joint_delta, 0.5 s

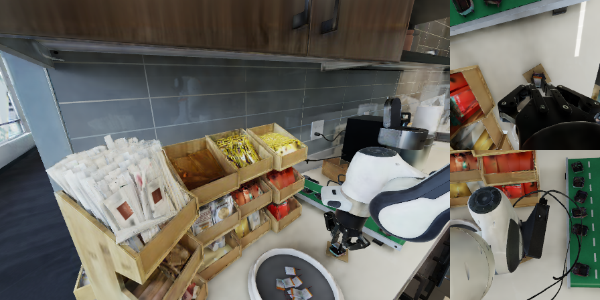R joints 6 -19 -16 -167 -17 158 -76, 371 -48 34, 14 -5 -99, -98 16 -15, 22. Camera 167 491 528, 81 -49 -32, -53 -85 -4

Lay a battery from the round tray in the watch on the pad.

R499490505493495499512478
